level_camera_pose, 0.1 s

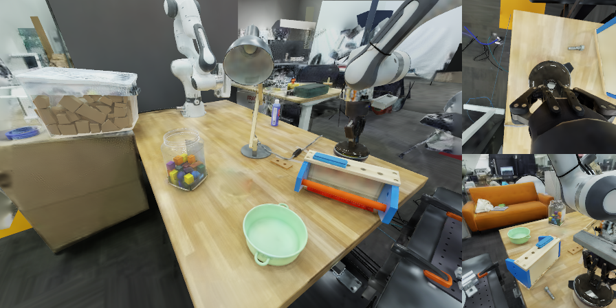R 496 340 675, 13 98 -15, -78 1 -62, 30. Camera 437, -1 49 87, 100 2 0
R624585419513598485422501438030

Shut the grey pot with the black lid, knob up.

R623585418511598486421500438000
